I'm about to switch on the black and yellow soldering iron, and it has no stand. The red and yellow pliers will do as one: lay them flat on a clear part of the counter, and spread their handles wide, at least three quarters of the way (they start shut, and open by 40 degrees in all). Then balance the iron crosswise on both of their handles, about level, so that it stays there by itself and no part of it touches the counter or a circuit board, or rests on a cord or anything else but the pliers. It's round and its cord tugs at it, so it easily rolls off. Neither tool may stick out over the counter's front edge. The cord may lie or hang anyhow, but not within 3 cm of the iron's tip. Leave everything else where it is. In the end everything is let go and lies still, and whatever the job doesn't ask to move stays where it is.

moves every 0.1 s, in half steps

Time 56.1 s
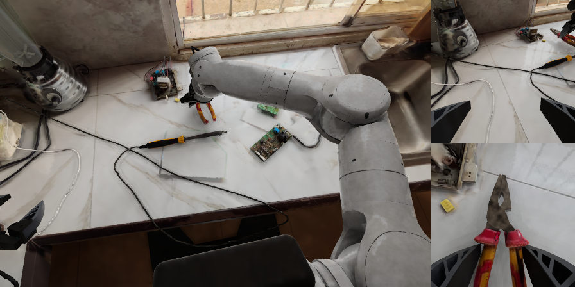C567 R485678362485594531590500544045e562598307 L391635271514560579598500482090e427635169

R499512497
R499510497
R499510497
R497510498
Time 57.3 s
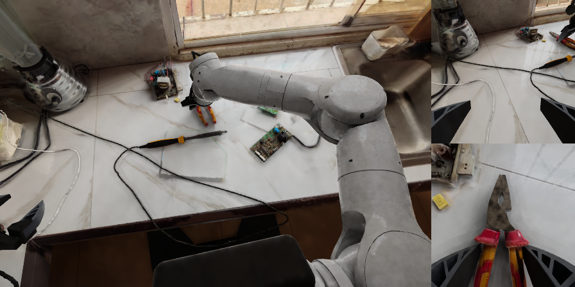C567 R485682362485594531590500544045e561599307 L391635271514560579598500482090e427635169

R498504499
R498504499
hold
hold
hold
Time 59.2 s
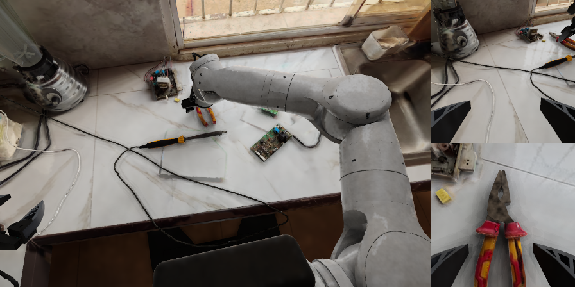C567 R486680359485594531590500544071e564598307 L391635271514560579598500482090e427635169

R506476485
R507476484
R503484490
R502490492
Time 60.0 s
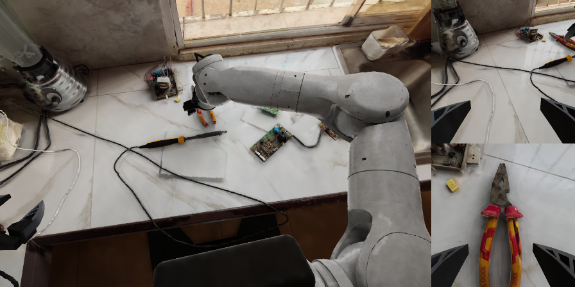C567 R488676355485594531590500544071e568596306 L391635271514560579598500482090e427635169

R502492492
R504494493
R503494495
R502494497
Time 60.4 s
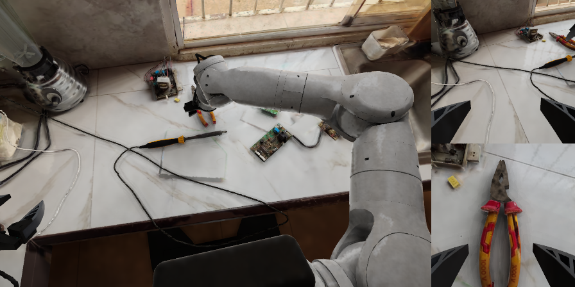C567 R489675353485594531590500544071e570595306 L391635271514560579598500482090e427635169

R500494496
R500496496
R501496494
R503494495
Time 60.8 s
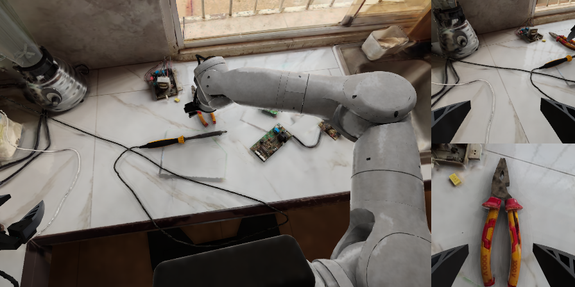C567 R489674352485594531590500544071e571595306 L391635271514560579598500482090e427635169

R502494497
R500494496
R501496494
R503494495
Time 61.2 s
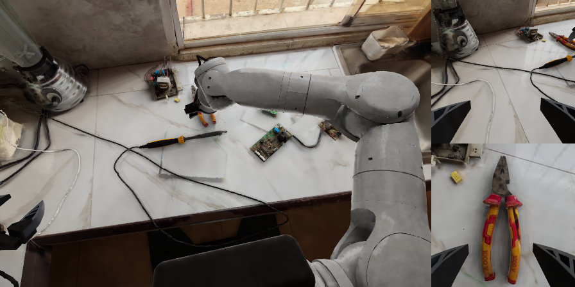C567 R490674351485594531590500544071e571595306 L391635271514560579598500482090e427635169

R502496497
hold
hold
hold
hold
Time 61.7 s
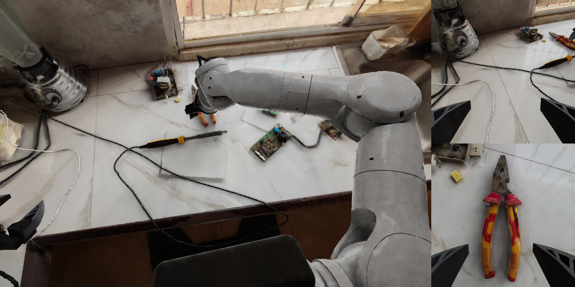C567 R490673350485594531590500544071e572594306 L391635271514560579598500482090e427635169

R499500502500502500460
R499504502500502500460
R497506501500500500460
R498508499500500500462
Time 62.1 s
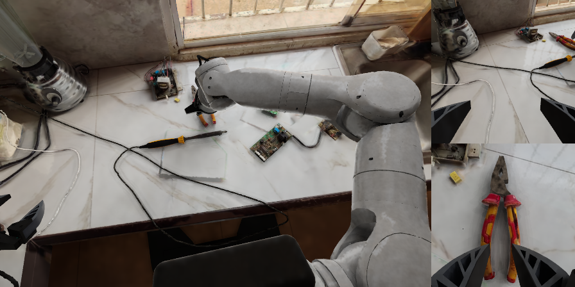C567 R490673351485594531590500543016e572594306 L391635271514560579598500482090e427635169

R498510499498500499475
R498510499498498499494
R498512499
R500512500
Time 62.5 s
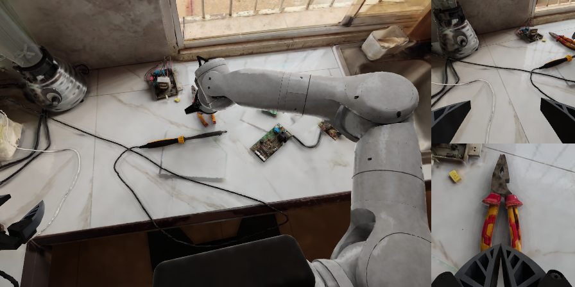C567 R490675351485594531590501543000e571595306 L391635271514560579598500482090e427635169

R499514497
R499514497
R499514497
R500512500
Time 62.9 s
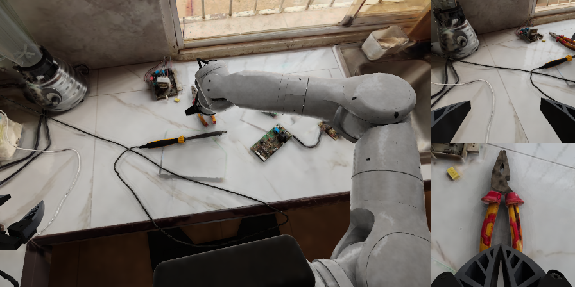C567 R490676351485594531590501544000e571596306 L391635271514560579598500482090e427635169

R500512500
R500512500
R499512497
R499512497
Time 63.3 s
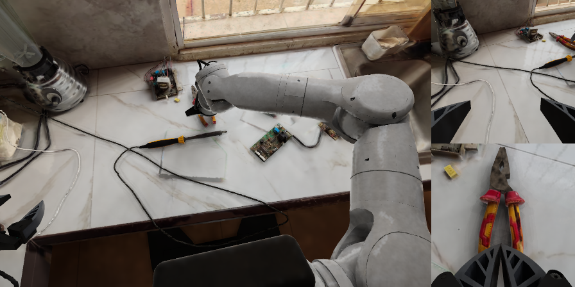C567 R490678351485594531590501543000e571597306 L391635271514560579598500482090e427635169

R499512497
R500512500
R500512500
R499512497
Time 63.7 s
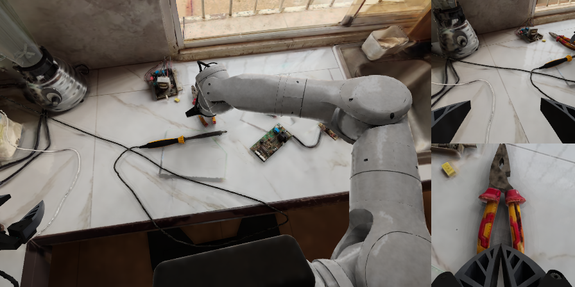C567 R490679351485594531590501543000e571597306 L391635271514560579598500482090e427635169

R499512497
R498510499
R500510500
R499510497
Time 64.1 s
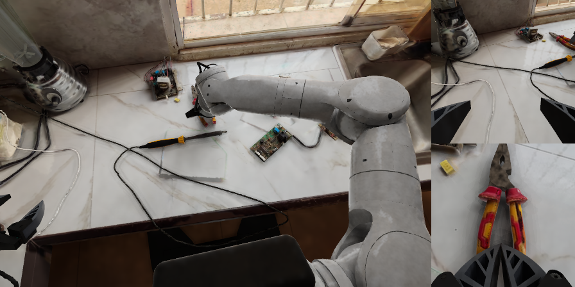C567 R490681351485594531590501544000e570598306 L391635271514560579598500482090e427635169

R501508498
R499506497
R498504499
R500504500
R501504498
R501504498
hold
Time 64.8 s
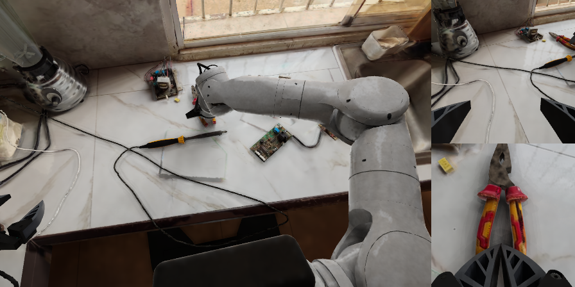C567 R490681351485594530590500543000e570598306 L391635271514560579598500482090e427635169

hold
hold
R498500499500500500540
R500500500500500500540
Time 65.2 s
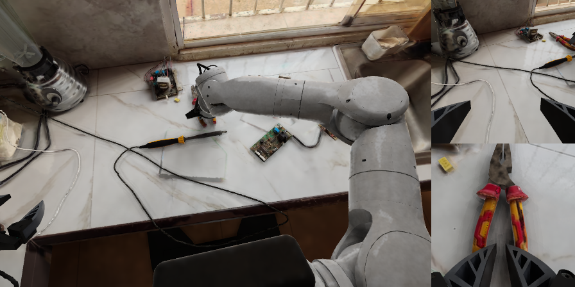C567 R490681351485594530590500544021e570598306 L391635271514560579598500482090e427635169

R500500500500500500540
R500500500500500500539
R500500500500500500525
R500500500500500500510
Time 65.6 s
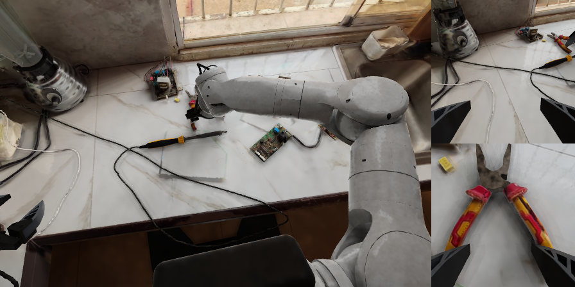C567 R490681351485594530590500544068e570598306 L391635271514560579598500482090e427635169

hold
hold
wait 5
R500488500
R500476500
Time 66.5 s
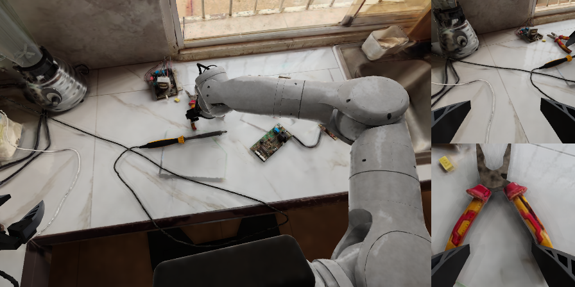C567 R490680350485594530590500544069e570598306 L391635271514560579598500482090e427635169

R499466502
R501466503
R501466503
R499478502
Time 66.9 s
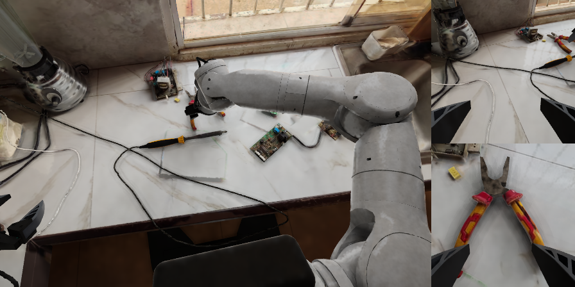C567 R490675350485594530590500544069e571595306 L391635271514560579598500482090e427635169

R499490502
hold
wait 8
R501498503502502501500e503502499
R505498508502502508500e519506495
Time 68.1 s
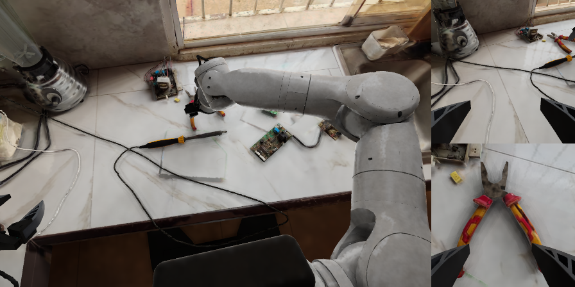C567 R490673351484594531590501543069e573595305 L391635271514560579598500482090e427635169

R512496512501502517500e539512489
R523492516503504523500e559516479
R531484523504504528500e574520470
R543476526507502532500e586520458
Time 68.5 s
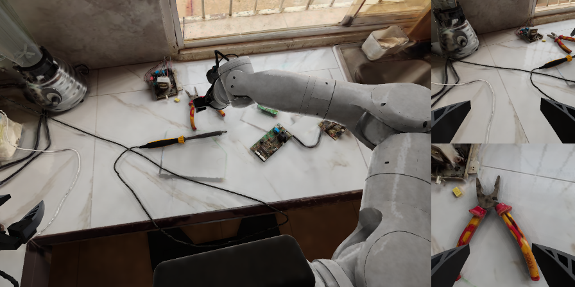C567 R494670355467588534589517543069e585598300 L391635271514560579598500482090e427635169

R560466529513502533500e597518443
R573454525516502533500e601514432
R586446519520500528500e600506418
R597436513525498524500e597496407
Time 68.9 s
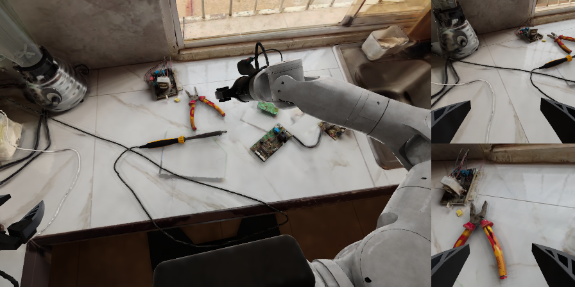C567 R509660360448573544583530548069e605600286 L391635271514560579598500482090e427635169

R606434498526494518500e589486397
R610432484529492510500e579476391
R606436467527488502500e568468387
R596442452525484494500e554458390
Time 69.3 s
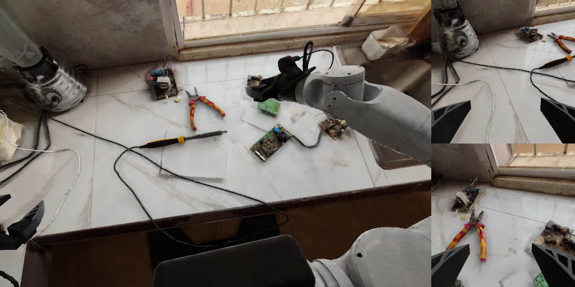C567 R529646355439560552576524561069e620595264 L391635271514560579598500482090e427635169

R588450443523482488500e540452394
R576462436518482485500e527450400
R563474433513482482500e517448412
R551480437511482478500e506450427
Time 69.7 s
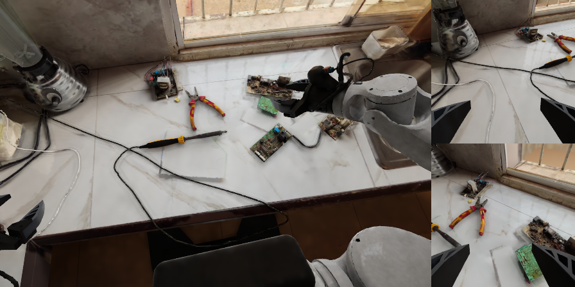C567 R543638342438560550568508573069e626585245 L391635271514560579598500482090e427635169

R541488447507484481500e502458443
R529494459504488486500e500468458
R517498475502494492500e498480476
R506500490e499492490
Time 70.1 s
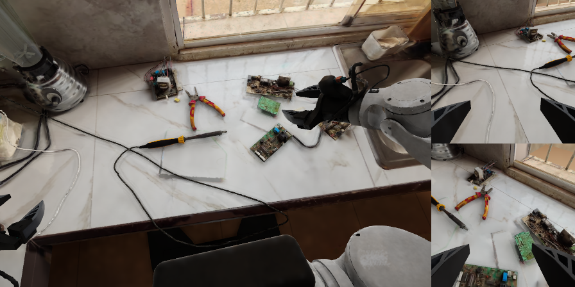C567 R548637334440564548563500578069e626579237 L391635271514560579598500482090e427635169

hold
hold
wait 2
L501500503e497498501
L500498507499504502500e488494500
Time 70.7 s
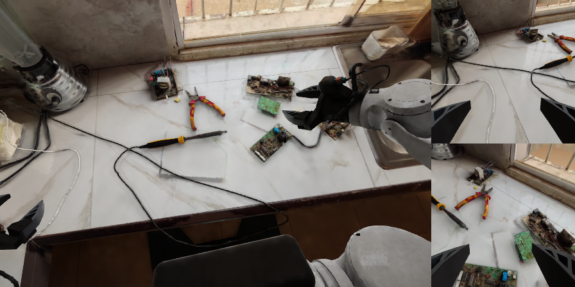C567 R548637334440564548562500578069e626579237 L391635272514560579598501482090e426635169

L502494515499510506500e474486501
L505492524498514508500e461476503
L507492532497518510500e450468505
L509492540496522511500e441460509
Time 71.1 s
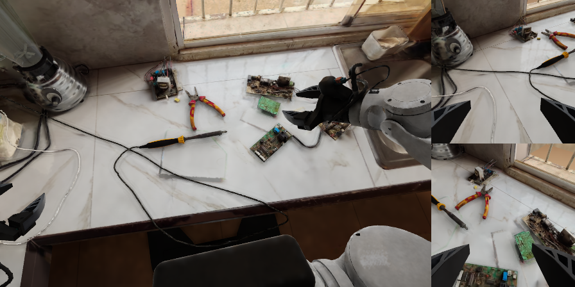C567 R548637334440564548562500578069e626579237 L392633277519562576595506471090e418630170

L515492546494524510500e432452516
L520494552493528512500e427446521
L526496558492530514500e424438529
L533500562492532514500e424430538
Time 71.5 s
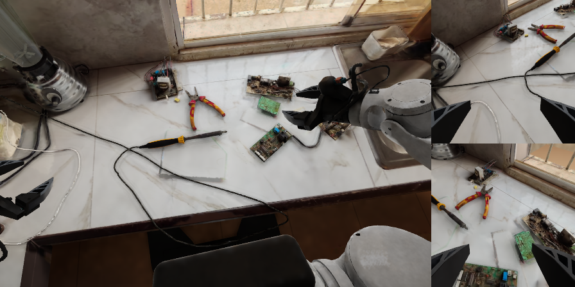C567 R548637334440564548562500578069e626579237 L397631288528567569587513452090e403619176

L541506564490534513500e425426548
L548512564488534512500e429420560
L557516564488534512500e435418571
L564524564487534511500e443416580
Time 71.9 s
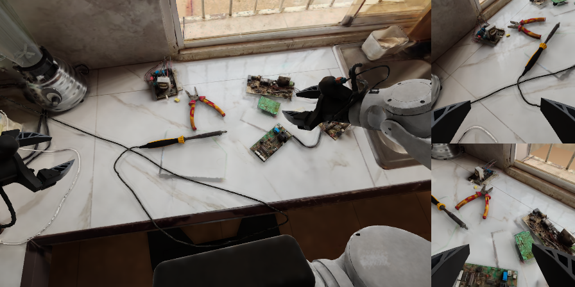C567 R548637334440564548562500578069e626579237 L407633302538574556572515432090e390603189

L570532563488534509500e452416592
L573540557488532509500e462418599
L577548551485530510500e474424606
L583554545483530509500e485430615
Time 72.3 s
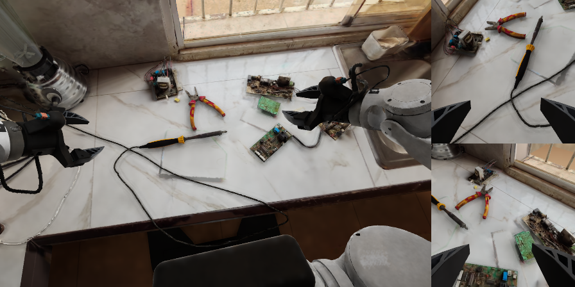C567 R548637334440564548562500578069e626579237 L422641314544580540554512417090e383587209

L589560539484528507500e498434617
L581552536488526509500e511438614
L579554531488524509500e521448613
L579562524489522507500e531458609
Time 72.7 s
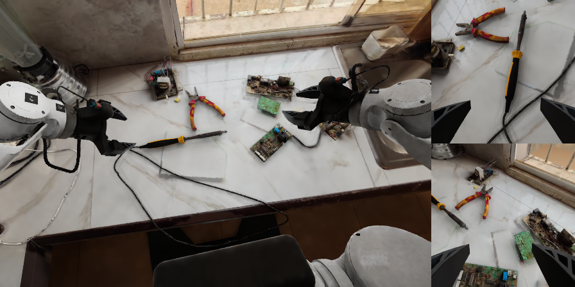C567 R548637334440564548562500578069e626579237 L439652321546585525538507408090e385575232

L576562517489520507500e536466603
L570560511489518507500e541474595
L567558509491516507500e544480587
L558554504491514507500e544484575
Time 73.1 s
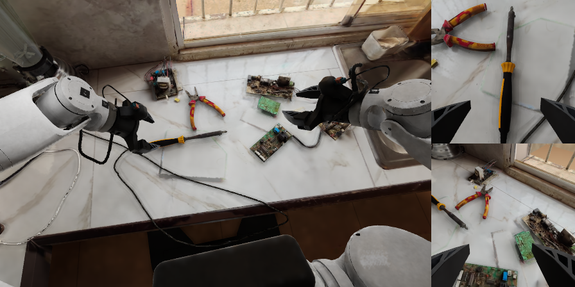C567 R548637334440564548562500578069e626579237 L454663324545588514526502403090e393570250

L551548500494512506500e543490565
L544540501497510505500e538494553
L536532498495508504500e533496543
L525524501496506502500e525498531
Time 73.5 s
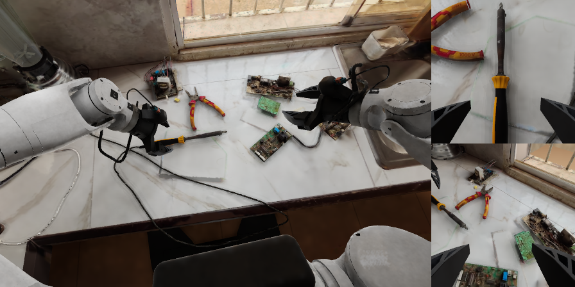C567 R548637334440564548562500578069e626579237 L462670324544590509519500402090e400568260

L513516501e515500518
L504508500e506500506
hold
hold
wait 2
